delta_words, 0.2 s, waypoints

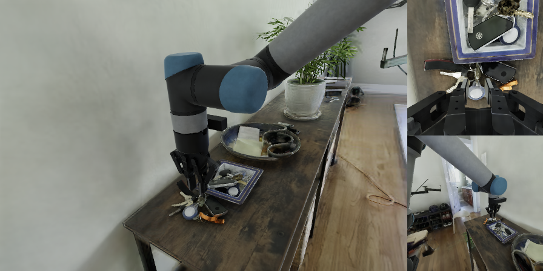R -43 340 444, 0 100 1, 81 0 -59, 25. Camera 410, -3 43 90, 100 8 0

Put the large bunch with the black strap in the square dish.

R right 1 down 20 close 1
